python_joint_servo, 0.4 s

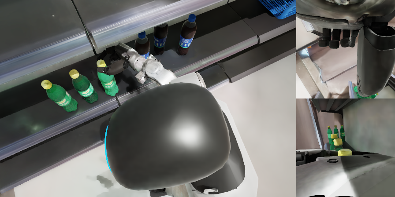R joints -13 -1 -61 -53 -1 56 7, 236 -364 230, 100 2 -3, 2 -100 -5, 27, tips -43 82 193, -44 123 200, -40 77 130, -64 82 125, -80 90 121. L joints -8 25 -13 9 0 -22 46, 310 195 156, 84 -52 -15, 54 81 24, 104, tips 6 43 197, 11 170 209, 21 89 128, 40 92 130, 61 100 128. Camera 114 28 785, -6 -38 -92, -99 14 0
right.servo_j([-0.225, -0.014, -1.073, -0.923, -0.019, 0.978, 0.127])
right.gripper.move(0.027)
right.move_thumb(-0.043, 0.082, 0.193)
right.move_index(-0.044, 0.123, 0.200)
right.move_middle(-0.040, 0.077, 0.130)
right.move_ring(-0.064, 0.082, 0.125)
right.move_little(-0.080, 0.090, 0.121)
left.servo_j([-0.139, 0.429, -0.229, 0.150, 0.008, -0.376, 0.802])
left.gripper.move(0.104)
left.move_thumb(0.006, 0.043, 0.197)
left.move_index(0.011, 0.170, 0.209)
left.move_middle(0.021, 0.089, 0.128)
left.move_ring(0.040, 0.092, 0.130)
left.move_little(0.061, 0.100, 0.128)

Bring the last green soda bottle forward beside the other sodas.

right.servo_j([-0.203, -0.021, -1.096, -0.942, 0.020, 0.959, 0.107])
right.gripper.move(0.010)
right.move_thumb(-0.043, 0.081, 0.193)
